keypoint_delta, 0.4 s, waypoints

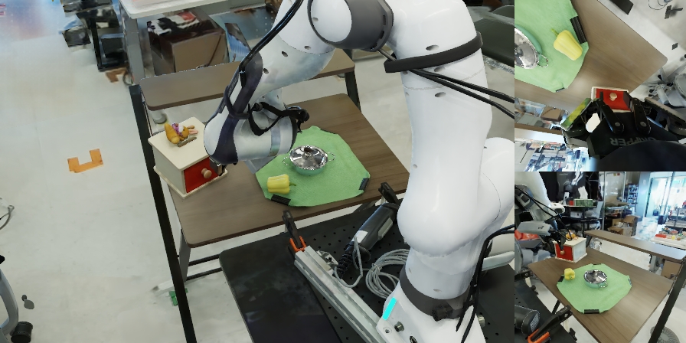R -76 933 1019, -26 93 25, -66 2 -75, 51. Camera 1044, 0 68 73, 100 0 0

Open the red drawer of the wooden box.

R478488493499497505496495521
